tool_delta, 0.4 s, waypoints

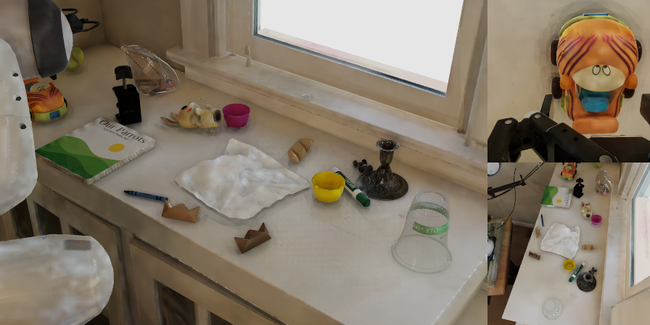R -456 637 1307, -7 100 7, -73 0 -68, 87. Camera 696, 0 54 84, 100 0 0

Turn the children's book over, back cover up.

R506507443499500501501
